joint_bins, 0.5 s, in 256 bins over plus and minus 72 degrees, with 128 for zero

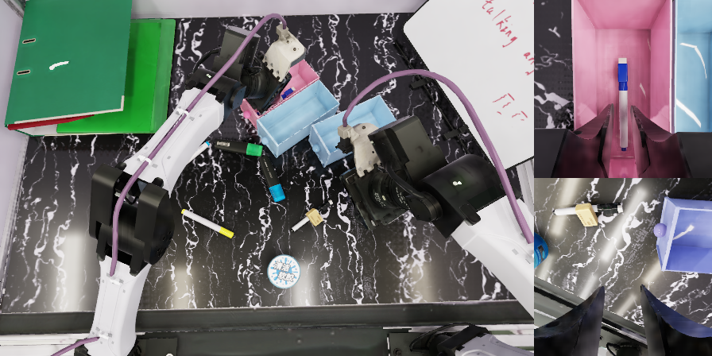R joints 27 89 72 -57 -7 -1, 260 -151 132, 22 24 -94, 51 -86 -10, 34. L joints -25 144 123 -27 23 22, 540 3 47, 41 -61 -68, -82 -57 1, 16. Camera 141 26 762, 27 0 -96, -2 -100 -1

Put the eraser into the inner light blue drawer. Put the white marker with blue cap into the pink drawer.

145 165 152 123 133 133 106 129 122 142 110 127 129 46
